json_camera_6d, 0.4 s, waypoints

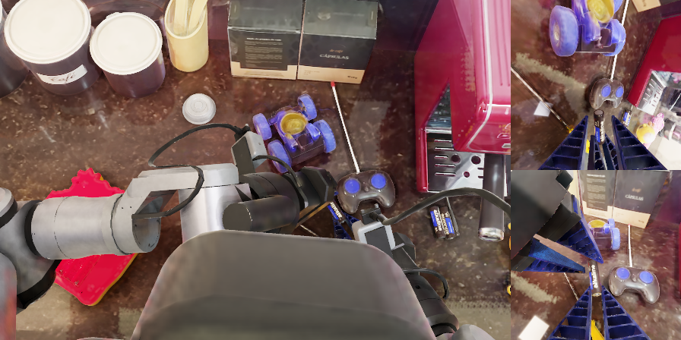R 125 73 892, -35 -60 72, 92 -38 14, 14. L 100 40 894, 50 -8 86, 69 -57 -45, 32. Camera 931, 0 -34 -94
{"right": {"position": [0.125, 0.073, 0.892], "rotation": [-0.190, -0.705, -0.684, 0.916, -0.379, 0.135], "gripper": 0.014}, "left": {"position": [0.100, 0.040, 0.894], "rotation": [-0.529, -0.818, 0.227, 0.685, -0.569, -0.454], "gripper": 0.032}}

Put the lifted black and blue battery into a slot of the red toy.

{"right": {"position": [0.125, 0.073, 0.892], "rotation": [-0.190, -0.705, -0.683, 0.916, -0.378, 0.136], "gripper": 0.000}, "left": {"position": [0.100, 0.039, 0.895], "rotation": [-0.530, -0.818, 0.224, 0.686, -0.569, -0.454], "gripper": 0.000}}
